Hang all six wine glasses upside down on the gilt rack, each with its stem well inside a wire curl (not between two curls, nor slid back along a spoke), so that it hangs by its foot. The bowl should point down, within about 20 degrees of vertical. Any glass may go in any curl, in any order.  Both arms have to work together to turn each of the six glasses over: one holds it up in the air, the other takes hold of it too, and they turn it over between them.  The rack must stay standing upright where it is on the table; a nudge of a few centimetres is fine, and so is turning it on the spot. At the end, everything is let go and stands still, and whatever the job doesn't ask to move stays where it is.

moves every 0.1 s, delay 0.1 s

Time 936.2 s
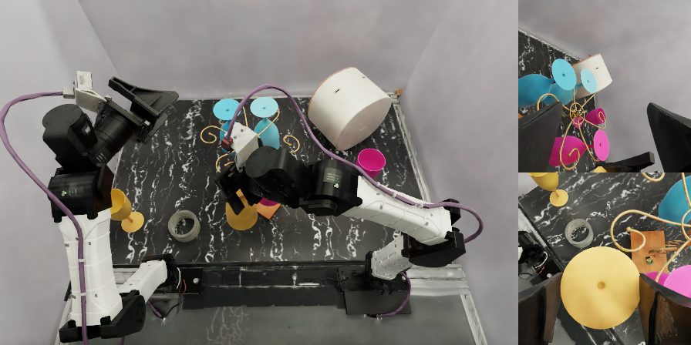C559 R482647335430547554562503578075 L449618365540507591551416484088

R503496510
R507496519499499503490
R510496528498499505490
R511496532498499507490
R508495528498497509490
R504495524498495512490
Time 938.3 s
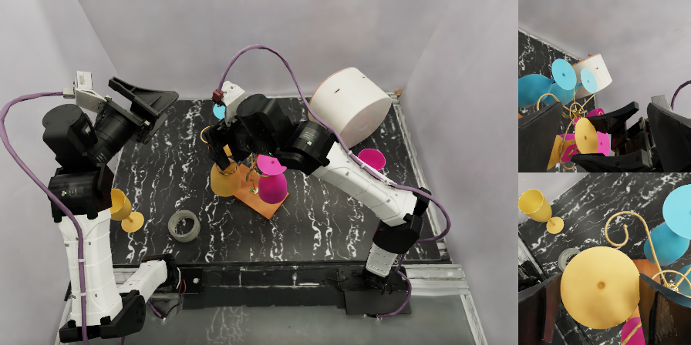C559 R472645359427545551561510578075 L449618365540507591551416484088

R491511489498501494490
R493510487498501495490
R496511486497501495490
R499510487497502496490
R502508488497502497490
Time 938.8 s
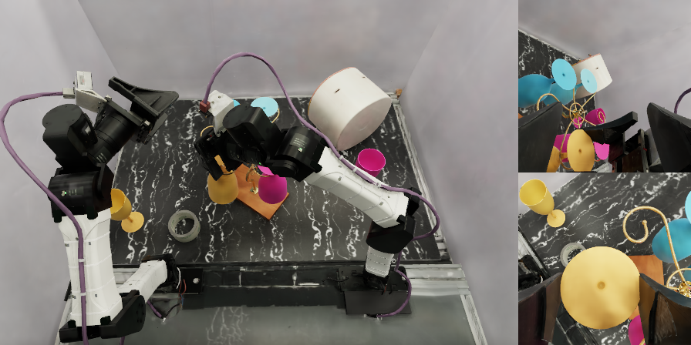C559 R469646354428548551561507579075 L449618365540507591551416484088

R505507489497502498490
R507506488497501498490
R511505488497501498490
R514501489
R517499491
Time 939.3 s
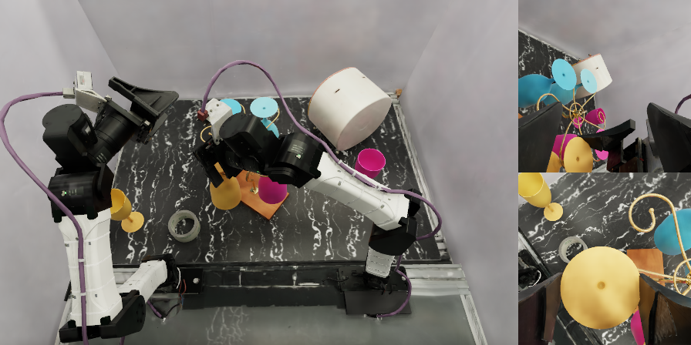C559 R470649351431550552562504578075 L449618365540507591551416484088

R518500494
R514500497
R511501500
R509502503497500499490
R508502503497500498490
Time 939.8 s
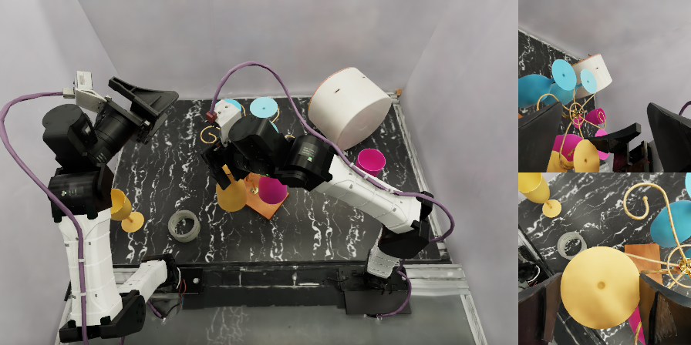C559 R474648349431550553562504578075 L449618365540507591551416484088

R507502505497500498490
R506502506498499498490
R504501505
R503500504
R502500501
